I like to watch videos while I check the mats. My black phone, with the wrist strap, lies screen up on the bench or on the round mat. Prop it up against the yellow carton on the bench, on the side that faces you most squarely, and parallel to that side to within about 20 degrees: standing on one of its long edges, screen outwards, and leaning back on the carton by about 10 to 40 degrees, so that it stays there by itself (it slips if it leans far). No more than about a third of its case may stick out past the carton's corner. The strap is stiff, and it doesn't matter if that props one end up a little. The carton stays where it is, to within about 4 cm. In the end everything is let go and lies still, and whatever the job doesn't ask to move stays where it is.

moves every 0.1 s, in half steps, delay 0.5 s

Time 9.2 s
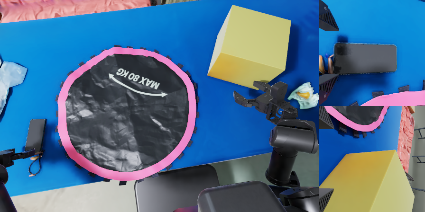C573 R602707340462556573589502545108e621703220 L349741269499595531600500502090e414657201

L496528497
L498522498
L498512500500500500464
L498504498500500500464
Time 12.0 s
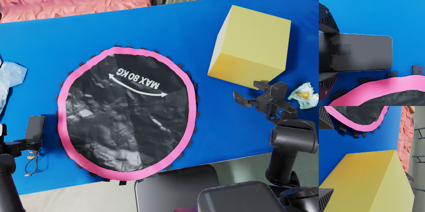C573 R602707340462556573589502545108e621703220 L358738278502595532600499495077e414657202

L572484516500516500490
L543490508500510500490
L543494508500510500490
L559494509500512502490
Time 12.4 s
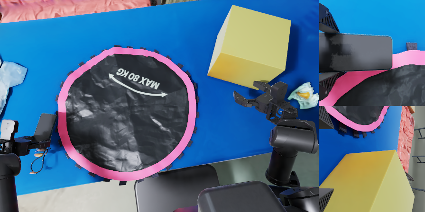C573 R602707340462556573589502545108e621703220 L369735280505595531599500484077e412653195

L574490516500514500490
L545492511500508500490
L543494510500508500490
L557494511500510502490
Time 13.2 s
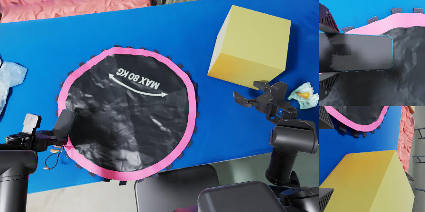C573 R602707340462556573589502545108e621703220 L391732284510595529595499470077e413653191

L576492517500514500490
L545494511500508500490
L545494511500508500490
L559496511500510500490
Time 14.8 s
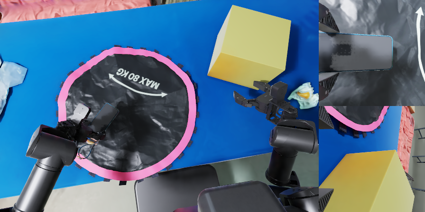C573 R602707340462556573589502545108e621703220 L435729293517595526584500446077e414657199

L579500515500512498490
L547498511502508500490e505502525
L545498511502508500490e505498527
L554500515502510502490
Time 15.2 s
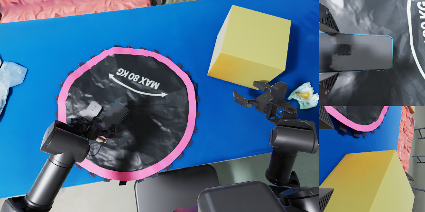C573 R602707340462556573589502545108e621703220 L446729295518595525581500441077e415661205

L575504514500514500490
L547502509500508500490
L545500511500508500490
L559504513500510500490
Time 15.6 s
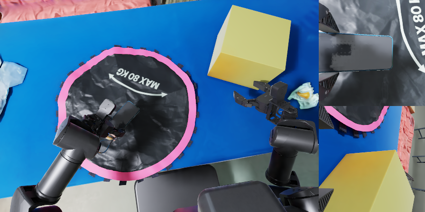C573 R602707340462556573589502545108e621703220 L458729297520595524577499436077e418664211

L577506515500514500490
L543504508502508500490e510498531
L541504510502508500490e511494529
L552506516500510502490
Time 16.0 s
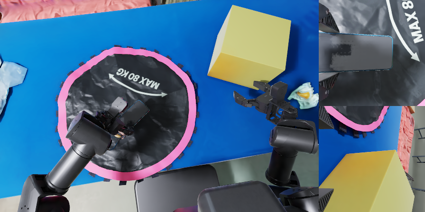C573 R602707340462556573589502545108e621703220 L468730299522595522573500431077e421667218

L574508516500514500490
L543506510500508500490
L541508510500508500490
L555512513500512500490
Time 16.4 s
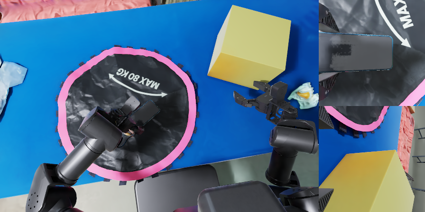C573 R602707340462556573589502545108e621703220 L480731301523595521567499426077e425669225

L575514512500518500490e530494546
L541508510502510502490e514488531
L539510511502510502490
L554518515500514500490
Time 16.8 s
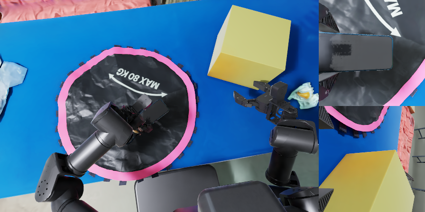C573 R602707340462556573589502545108e621703220 L491732304525595519562500422077e429670233

L573522512500518498490
L539514508500510500490
L531520506500512502490e513482527
L537528509500518502490e517478530
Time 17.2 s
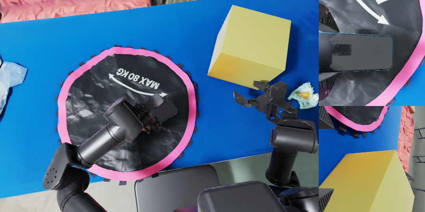C573 R602707340462556573589502545108e621703220 L501734306526595517555500416077e434669240

L541528508500518502490
L529526508500514502490
L521518506500510500490
L509518504
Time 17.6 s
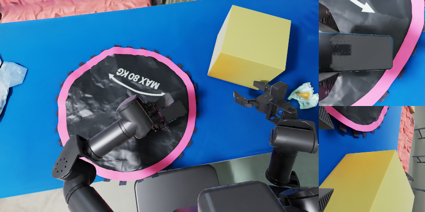C573 R602707340462556573589502545108e621703220 L512738308528595514546500411077e439669246

L502518500
L500520500
L500518500
L500516500
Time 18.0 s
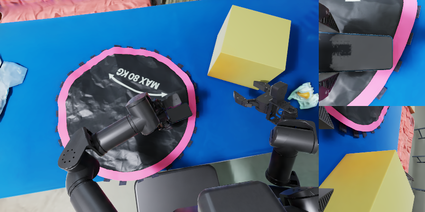C573 R602707340462556573589502545108e621703220 L519743309529595511536500407077e443667250

L502514500
L502516500
L502514500
L502508498e499494504
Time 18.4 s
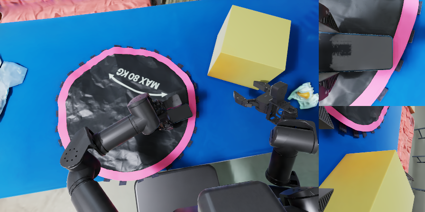C573 R602707340462556573589502545108e621703220 L520746309529595510535499406077e444667251

Le499492504
hold
hold
hold
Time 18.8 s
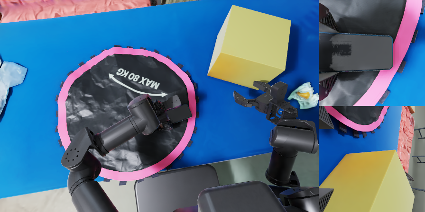C573 R602707340462556573589502545108e621703220 L519749309529595510535499406077e444668250

hold
hold
L500500502500500500519
L500500500500500500519
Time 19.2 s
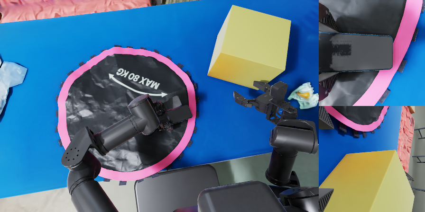C573 R602707340462556573589502545108e621703220 L520749309529595510535499406077e444668251

L500500500500500500516
L500500498500500500508
hold
hold
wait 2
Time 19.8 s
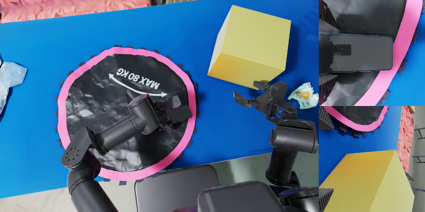C573 R602707340462556573589502545108e621703220 L520749310529595511535500406091e444667251

L500480498
L500458500
L491442504502492500512
L481442504502486500513
L453440503502480498510
L429438501500478498505
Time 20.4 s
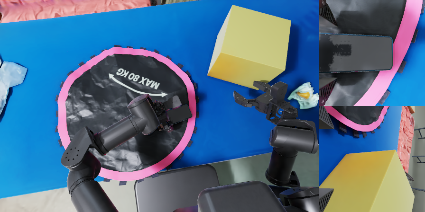C573 R602707340462556573589502545108e621703220 L520749309529595510535500406096e444667251

L422452503500480500500e451472470
L432464503502486498500
L434472506502488500500
L435476502502488500500
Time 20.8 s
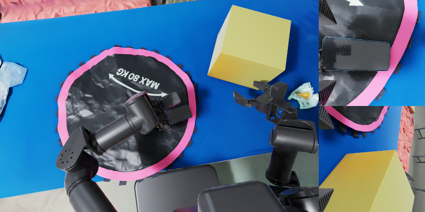C573 R602707340462556573589502545108e621703220 L516738309528595513542500409105e441665250

L435478500502490500500
L435482500500490500500e461464468
L435484500500492500500e463460468
L424486506502490500500
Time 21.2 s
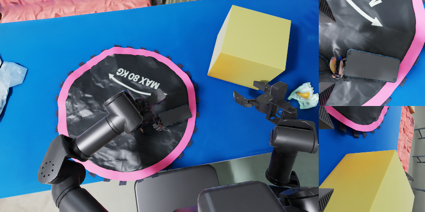C573 R602707340462556573589502545108e621703220 L501730309526595516553500415108e432660243

L426490502500490500500
L431492501500492500500
L429490501500492500500
L427492500500492500500
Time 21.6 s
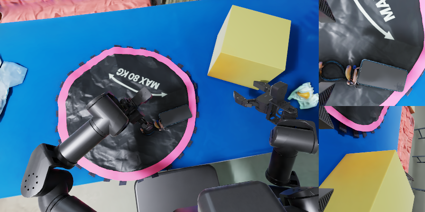C573 R602707340462556573589502545108e621703220 L488726308525595518559499419108e425655237

L428494502502492500500
L429496501500492502500
L433496499500492502500
L457496502
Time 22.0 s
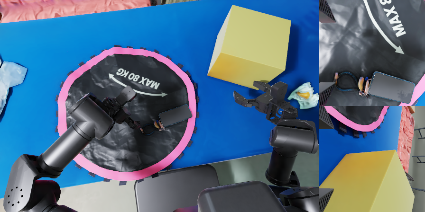C573 R602707340462556573589502545108e621703220 L474724308524595520564499423108e419650229

L465498501
L467498502500498500500
L463498501
L471498501500496500500
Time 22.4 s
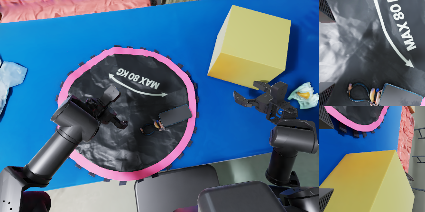C573 R602707340462556573589502545108e621703220 L459722308523595521568500427108e415647223

L475500501
L482500501
L482500501
L484498501500498500500
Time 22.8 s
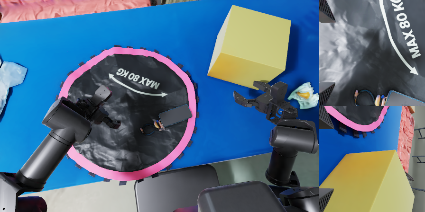C573 R602707340462556573589502545108e621703220 L452722308522595522569500428108e414645220

L482498501
L485498501
L489500502
L496500501
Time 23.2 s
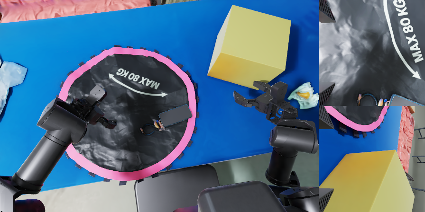C573 R602707340462556573589502545108e621703220 L448722308522595522570500429108e413645218

hold
hold
R475500491500494500500
R452500483500486500500
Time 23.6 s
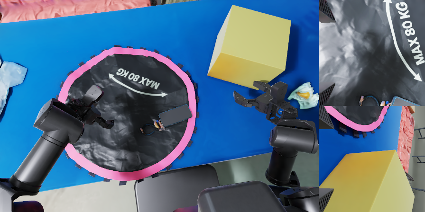C573 R602707340462556573589502545108e621703220 L445722308522595522571500430108e413644217

R434502475500478500500
R430504474500474500500
R432506475500474500500
R435508475495472495500e540486516
R432510473491468492500e552480536
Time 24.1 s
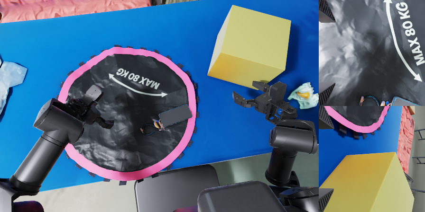C573 R599707339460556572588502547108e621703220 L445722308522595522571500430108e413644217

R456504485493478493500
R454506485494478491500
R443508479492470488500
R435508475490464486500
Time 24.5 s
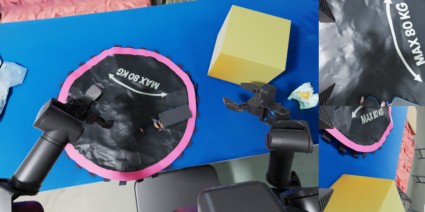C573 R585708334448557564578502562108e624702219 L445722308522595522571500430108e413644217

R441508478491466484500
R443508481491466482500
R443510481491466482500
R446510484494466480500
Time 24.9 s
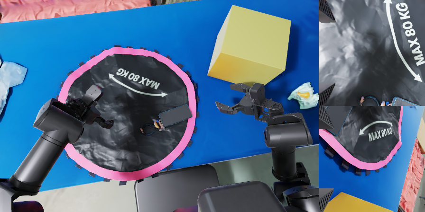C573 R574710330441563550565502576108e632698226 L445722308522595522571500430108e413644217

R448510484494466480500
R450510484496468479500
R450510484496468479500
R450510482498468479500
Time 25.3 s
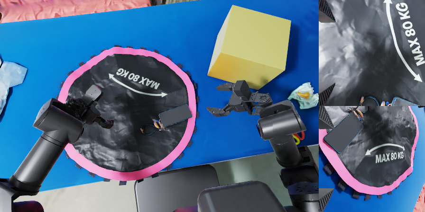C573 R562712325438573530545502589108e638691240 L445722308522595522571500430108e413644217

R454510487500468478500
R454512487501468476500
R453512489501468476500
R452514487503468476500
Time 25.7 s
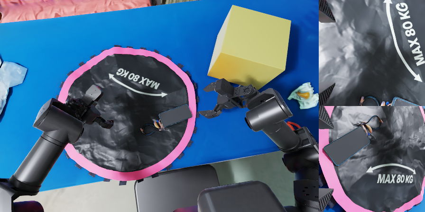C573 R551714320444582512523502597108e638682256 L445722308522595522571500430108e413644217

R452516487505468476500
R452518485506470477500
R454518487507470475500
R452520485507470473500
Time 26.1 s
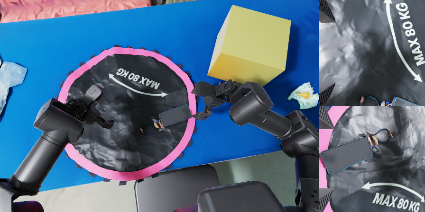C573 R542717317456590499501502600108e632672269 L445722308522595522571500430108e413644217

R456520487509474475500
R471514492507484485500
R480516496507494487500
R482518497505498487500
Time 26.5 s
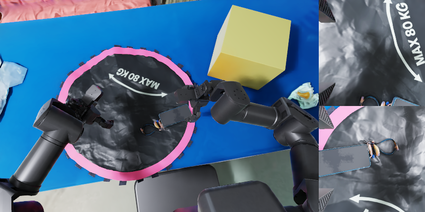C573 R532721313473596493479501598108e620665279 L445722308522595522571500430108e413644217

R480518490504498489500
R484514497503500493500
R486510497503500493500
R490508498503500493500
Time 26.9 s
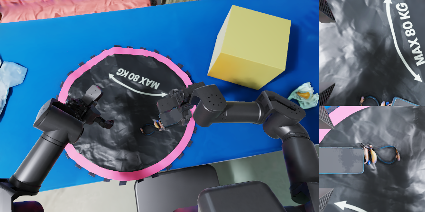C573 R525725311488599495465500594108e608659285 L445722308522595522571500430108e413644217

R489508496503498494500
R490510498503500494500
R490510498503500494500
R494506499
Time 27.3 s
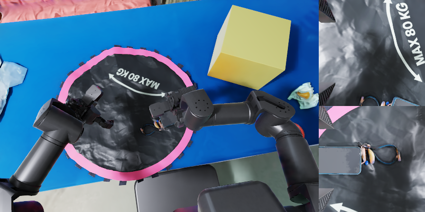C573 R521728310495600497465500594108e600658285 L445722308522595522571500430108e413644217

hold
hold
hold
hold
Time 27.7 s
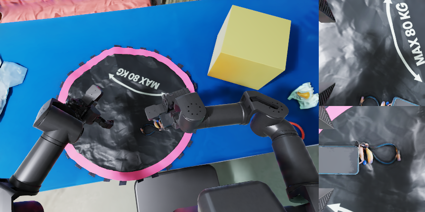C573 R519730309499600499464500593108e596658285 L445722308522595522571500430108e413644217

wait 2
R500522502500500500488
R501546504500502500488
R502562500498502498490
R502562498498502500494
R501556496498500500495
R501552494
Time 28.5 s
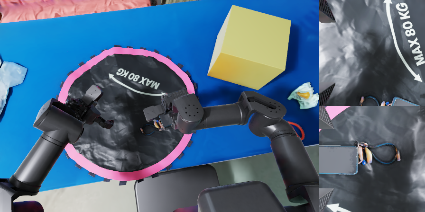C573 R519731309500600501464499593107e594658285 L445722308522595522571500430108e413644217

R499538496
R501530496
R500516498498500500466
R499506496498500500466
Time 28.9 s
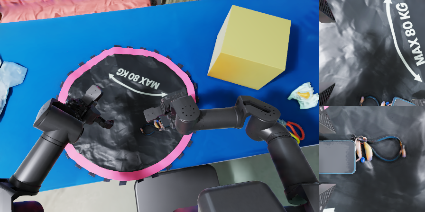C573 R519742310500600501465499594096e593663283 L445722308522595522571500430108e413644217

R497500495500500502472
R498500498500500502484
R498500498500500500484
R498500498500500500483
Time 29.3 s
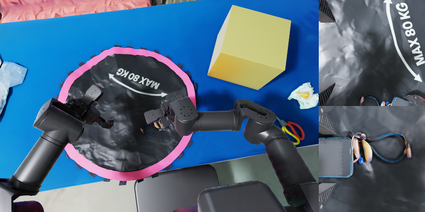C573 R519749310501600501465500594091e593667281 L445722308522595522571500430108e413644217

R498488498
R500476498
R500452502
R501434504
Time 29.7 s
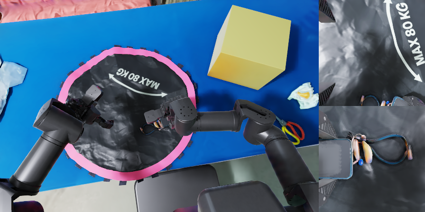C573 R519749310500600500466500594077e593667280 L445722308522595522571500430108e413644217

R498454508
R498482508
hold
hold
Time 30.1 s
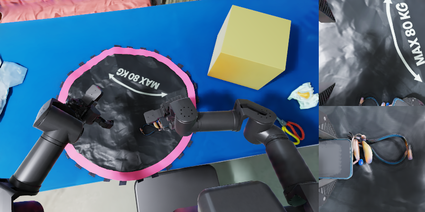C573 R519746309501600500466501594077e593666281 L445722308522595522571500430108e413644217

R522490512507500503490
R541482522515500507490
R557478529522500510490
R560476526524500513490
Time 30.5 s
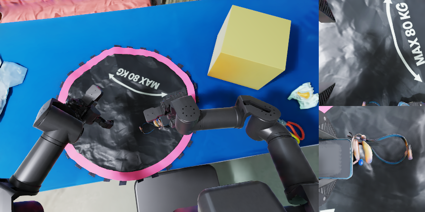C573 R519739310500600500465500594077e594663283 L445722308522595522571500430108e413644217

R553480518520500512490
R553480520522500512490
R559478523526500513490
R553482518520502510490
R552484516520506510490
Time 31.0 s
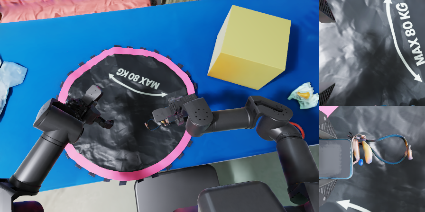C573 R527736315495599513465486593077e605663283 L445722308522595522571500430108e413644217

R557480523526510513490e569528450
R548488515517510509490e553526457
R547492511517512509490
R552480524526516511490
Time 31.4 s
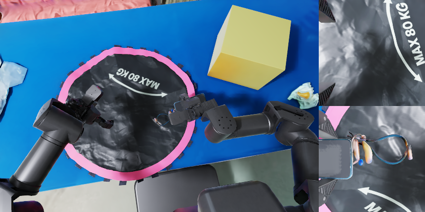C573 R539731320487595529468468589077e623665278 L445722308522595522571500430108e413644217

R544490515517512507490
R544492513515512507490
R554482525525518509490
R544488517517514505490
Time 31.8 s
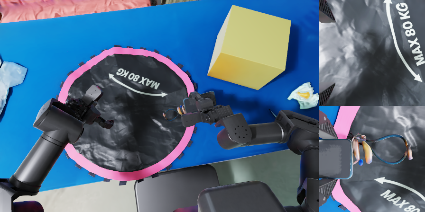C573 R549728324482588544476453585077e634669271 L445722308522595522571500430108e413644217

R542494512516514503490e514528458
R554482527526520505490e514536448
R542498512513514505490
R544500515514516503490
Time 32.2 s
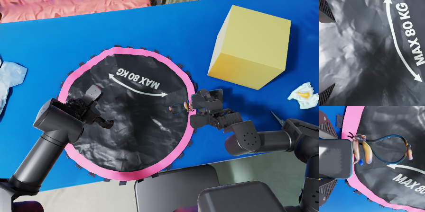C573 R558724329482579559488439578077e641672263 L445722308522595522571500430108e413644217

R555484531524522503490
R541492518516516501490
R543494519514516501490e493530460
R555486531522522502490e487540453
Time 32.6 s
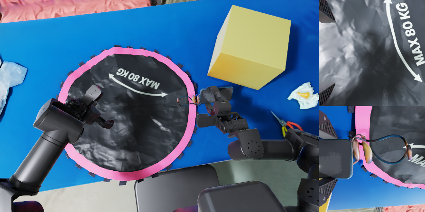C573 R568722333488569571498428569077e645677255 L445722308522595522571500430108e413644217

R547500521514518501490
R544502523510518500490
R552490535516522499490
R553490533515522499490e473532470
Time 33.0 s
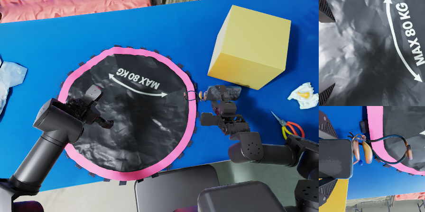C573 R577720337496559580507420559077e646680249 L445722308522595522571500430108e413644217

R541498528506516499490e474528475
R534504525502512500490
R532500523502510500490
R523496519502508500490
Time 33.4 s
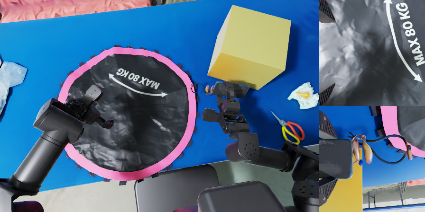C573 R586719343507550586514414549077e643686243 L445722308522595522571500430108e413644217

R517496516500508500490e481516490
R513496515e478518486
R514500513502506500490
R517500509
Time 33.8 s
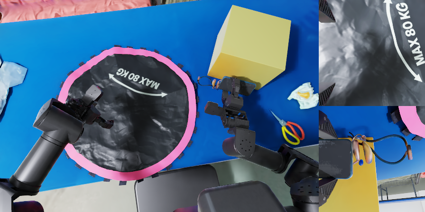C573 R595719349517546587519412543077e639690240 L445722308522595522571500430108e413644217

R514496511502504500490
R514494513502504500490e484512489
R509496508e484512489
R504500501
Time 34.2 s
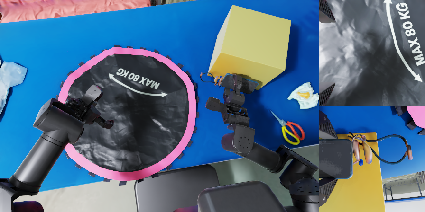C573 R598719352520546586520412543077e636692239 L445722308522595522571500430108e413644217

hold
hold
hold
hold
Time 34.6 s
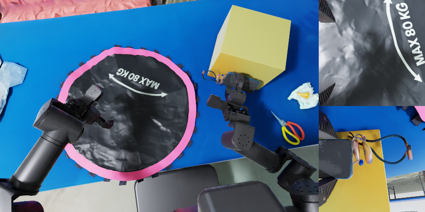C573 R600718353522546586522412542077e634694238 L445722308522595522571500430108e413644217

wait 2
R513518509
R523540517
R530554516498504500490
R530554516
R525550517
R526546515
